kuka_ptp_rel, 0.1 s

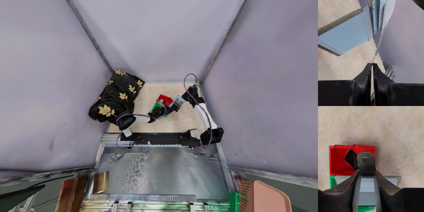R joints 10 68 65 -35 6 43, 346 -240 248, 78 3 -62, -36 -80 -49, 20. L joints -61 100 45 48 -6 -58, 236 -132 178, 58 -80 -13, -37 -40 84, 2. Camera -165 -26 972, 49 3 -87, 0 -100 -4

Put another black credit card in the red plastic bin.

R: GRIP(0.0)
L: PTP_REL {A1 -0.06, A2 0.06, A3 0.04, A4 0.12, A5 -0.05, A6 0.02}
L: GRIP(0.0)
